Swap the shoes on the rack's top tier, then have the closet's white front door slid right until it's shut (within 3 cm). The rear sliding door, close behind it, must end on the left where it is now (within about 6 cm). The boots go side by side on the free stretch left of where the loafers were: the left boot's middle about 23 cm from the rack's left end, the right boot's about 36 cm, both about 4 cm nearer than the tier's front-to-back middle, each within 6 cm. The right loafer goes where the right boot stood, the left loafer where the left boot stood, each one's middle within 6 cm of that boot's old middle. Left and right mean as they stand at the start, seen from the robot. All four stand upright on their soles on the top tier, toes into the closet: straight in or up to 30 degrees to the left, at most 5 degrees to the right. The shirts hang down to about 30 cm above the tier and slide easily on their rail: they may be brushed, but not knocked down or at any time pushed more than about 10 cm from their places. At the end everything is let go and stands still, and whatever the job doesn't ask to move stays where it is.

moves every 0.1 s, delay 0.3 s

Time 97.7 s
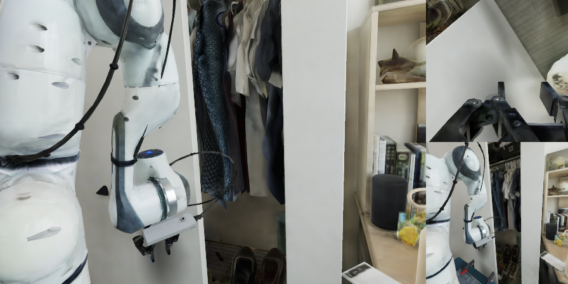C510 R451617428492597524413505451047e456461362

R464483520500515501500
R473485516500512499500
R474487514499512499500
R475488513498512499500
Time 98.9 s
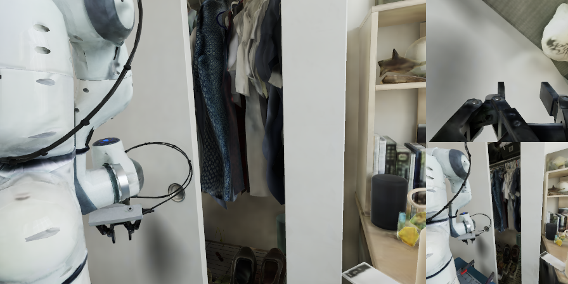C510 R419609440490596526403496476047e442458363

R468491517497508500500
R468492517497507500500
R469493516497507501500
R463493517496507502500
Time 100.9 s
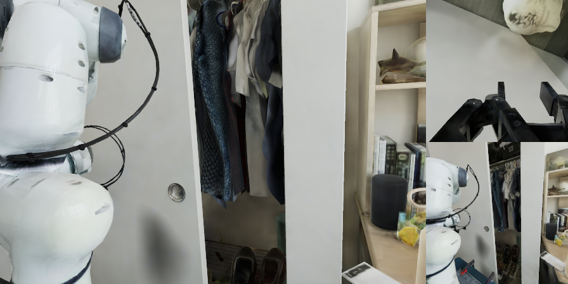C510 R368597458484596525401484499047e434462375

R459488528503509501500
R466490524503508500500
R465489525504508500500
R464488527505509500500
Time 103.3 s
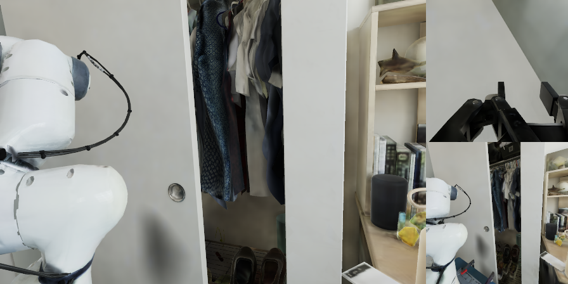C510 R311572495490578562409468526047e405479391

R464486531508512502500
R465488528507511502500
R469490525506510502500
R474493522506509502500
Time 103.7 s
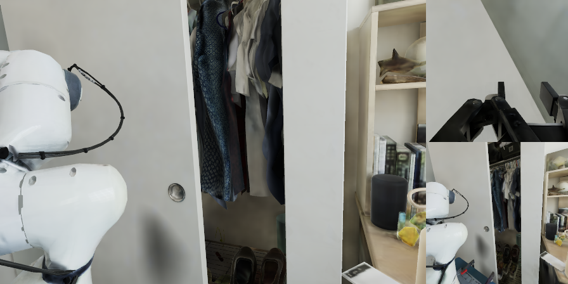C510 R302567502493574567411464530047e398485393

R479494520505508502500
R482495517504507501500
R485496514504507501500
R487496512503506501500
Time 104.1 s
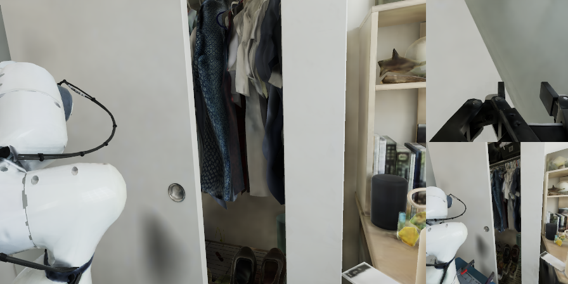C510 R294564507496570572414462533047e391492394

R488496511503506501500
R489496510503506500500
R489496509503506500500
R491498507502505500500
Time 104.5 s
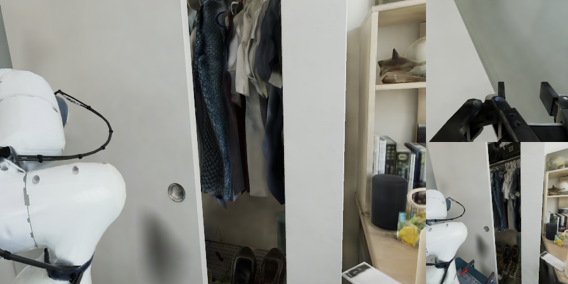C510 R290562510497568574415460534047e388497395

R493500505502505500500
R497501504501504499500
R498501503501504499500
R499500502501504499500
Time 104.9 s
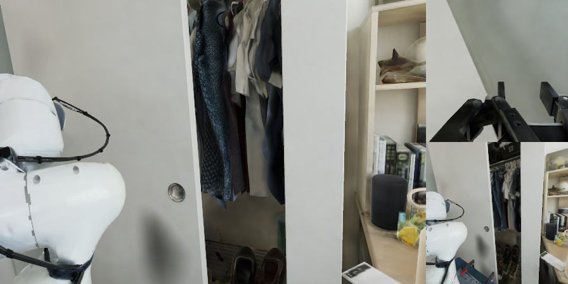C510 R288561512498566575416458535047e385501395

R499500502501503499500
R498500501
hold
hold
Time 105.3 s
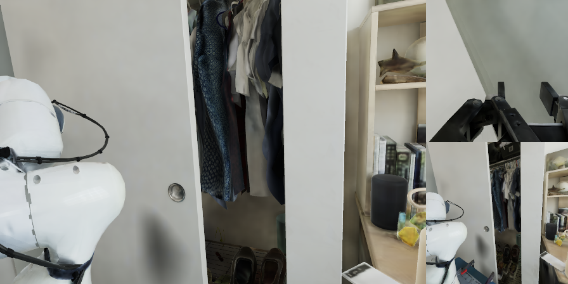C510 R288561513499566575417458536047e384502395

hold
hold
hold
hold
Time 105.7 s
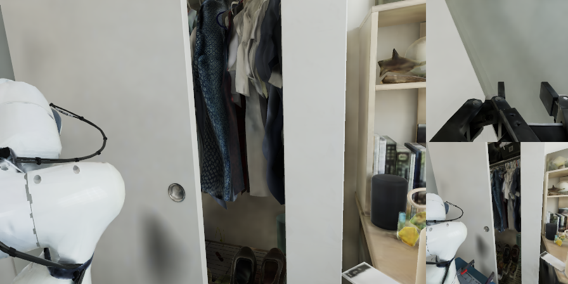C510 R287561513501566576417459537047e383504395

hold
hold
R505500510500500500460
R510500522500500500460
R514500531499500500460
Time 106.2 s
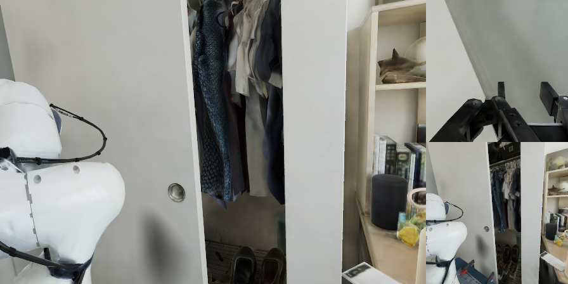C510 R287561513501565576417458537047e383504395

R515501536499499500467
R516503529498499500477
R515504521498498501487
R515504507498498502500
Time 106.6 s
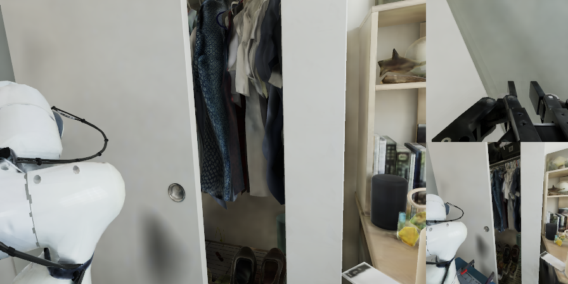C510 R291560518503564576417458538018e383506396

R515502498498497502500
R521502489498497501500
R530501484498498500500
R541498479
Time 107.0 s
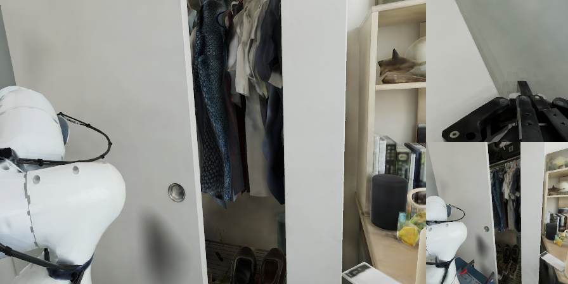C510 R296561525503564577418458539000e385508399

R551497475
R561497472
R500500500500500500500
R500500500
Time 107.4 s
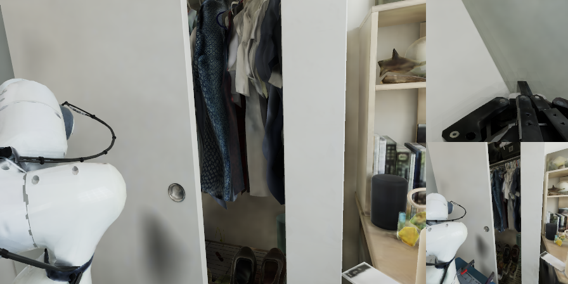C510 R298562523501565576418457537000e388503399

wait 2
R504500499
R508500499
R512500497
R516500495
R521500493
R526500490
R533500487
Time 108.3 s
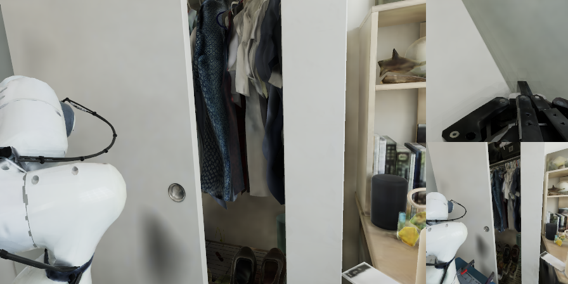C510 R299561523500564577418456537000e389501399

R540500485
R549500483499502498500
R556500481499502497500
R565500478499503497500
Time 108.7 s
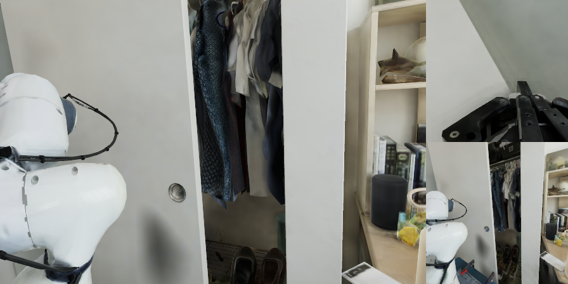C510 R299561522497564577418454535000e391498398

R572500475499503497500
R578500472499503496500
R568500476499503496500
R571500475499503496500
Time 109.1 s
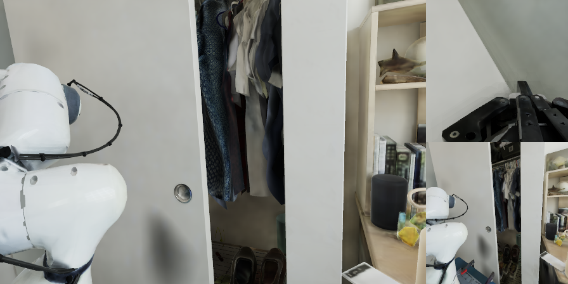C510 R305561518496564577418453534000e396491397

R563500479499503497500
R565500477499503497500
R569500475499503498500
R567500476499502498500
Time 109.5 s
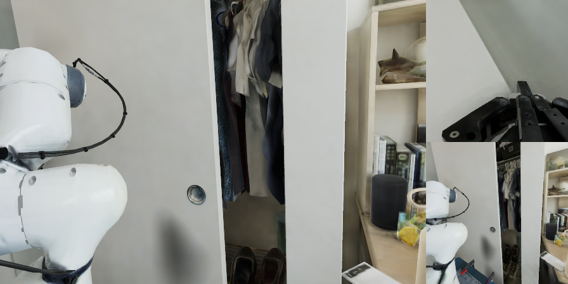C510 R314561514497564577418454534000e402483393

R571500474499502498500
R576500472499503497500
R572500473499503497500
R575500472499504497500
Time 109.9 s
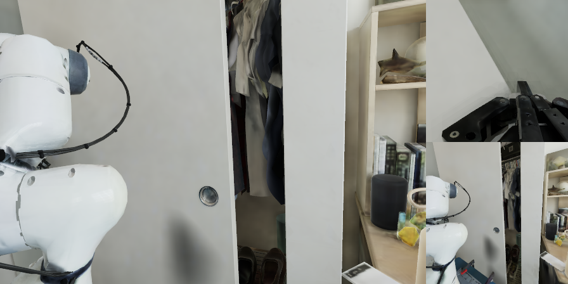C510 R324561510496564577418454534000e407476389

R577500471499504497500
R565500477499503498500
R563500478500503498500
R561499478500503498500
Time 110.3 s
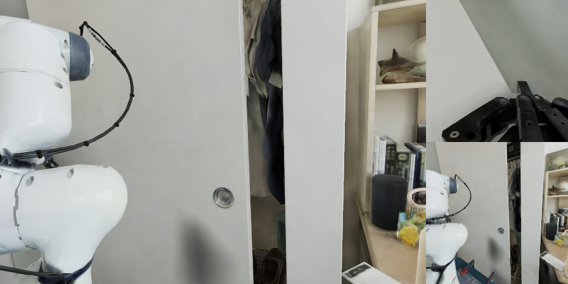C510 R336561504496564577418455534000e412469383

R556499478500503498500
R552499479499502498500
R548499481
R544499482
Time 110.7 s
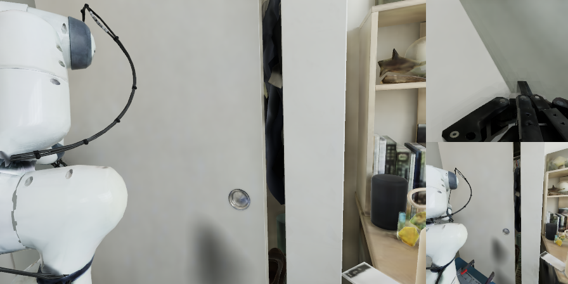C510 R347561500497564577418455535000e416465377

R541499483
R540499484
R539499484
R539499484
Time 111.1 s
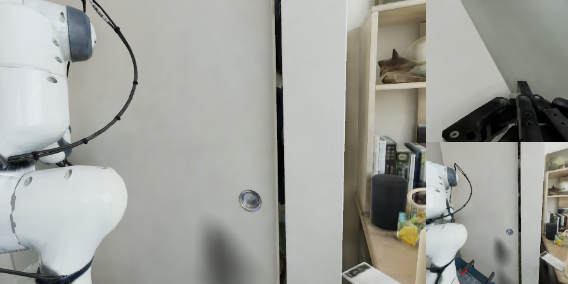C510 R354561497498564577417456535000e419462373

R528499487
R517499490
R506499492
R498499493
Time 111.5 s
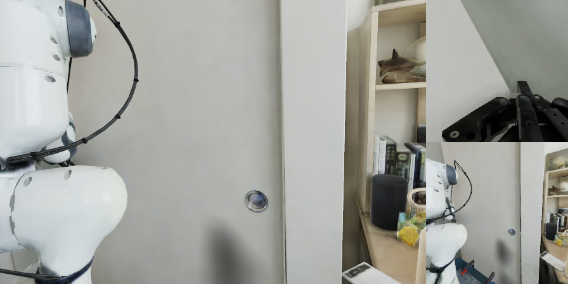C510 R357561495498564577417456535000e420461371

R492499488
R488499484
R487499483
R490500482
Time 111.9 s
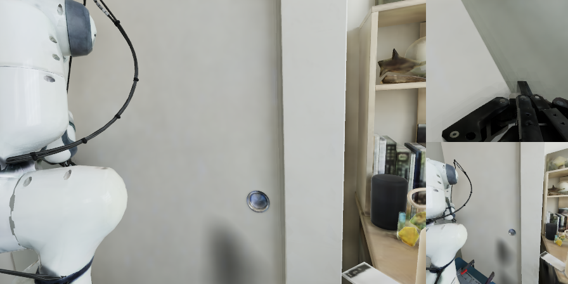C510 R358561495499564577417456535000e420461371

R494500482
R496500481
R498500480
R498500479
